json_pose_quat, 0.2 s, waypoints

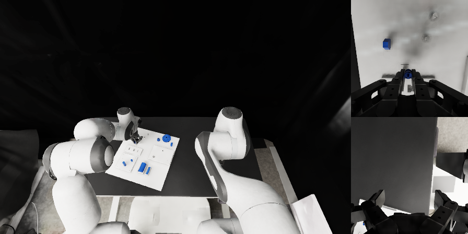R 334 -258 313, 0 0 -100, -100 3 0, 85. L 583 218 56, 0 1 -100, -33 -94 -1, 12. Camera -62 -61 1132, 62 0 -79, -3 -100 -2
{"right": {"position": [0.334, -0.258, 0.313], "rotation": [0.003, -0.695, 0.719, -0.001], "gripper": 0.085}, "left": {"position": [0.583, 0.218, 0.056], "rotation": [0.003, -0.986, 0.169, 0.000], "gripper": 0.012}}

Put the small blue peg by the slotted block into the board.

{"left": {"position": [0.585, 0.223, 0.055], "rotation": [-0.002, -0.985, 0.170, -0.007], "gripper": 0.000}}
